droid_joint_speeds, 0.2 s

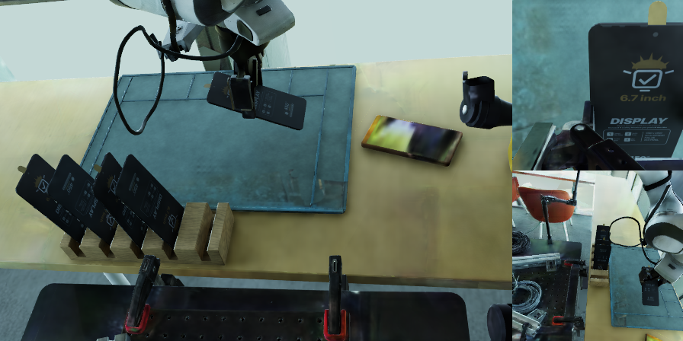R joints 25 41 -24 -104 33 138 70, 643 42 99, -1 10 -99, 100 2 0, 72. Camera -4 -198 714, 61 25 -75, 17 -97 -19

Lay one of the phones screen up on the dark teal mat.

[0.09, 0.49, -0.17, 0.56, -0.25, -0.11, 0.36, 0.64]
